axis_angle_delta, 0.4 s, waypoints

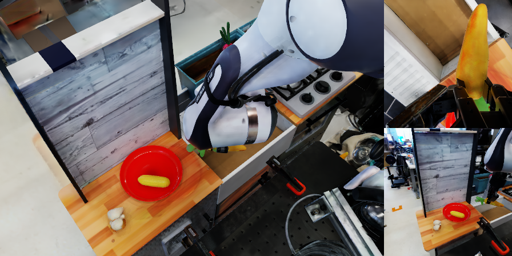R 524 -80 214, 13 6 -99, -78 62 -7, 26. Camera 154 282 1038, 45 -34 -83, -61 -80 0

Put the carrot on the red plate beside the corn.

position: 8.2 14.8 -2.4; rotation: 0.22 -0.98 0.02 4.2; gripper: 0.0
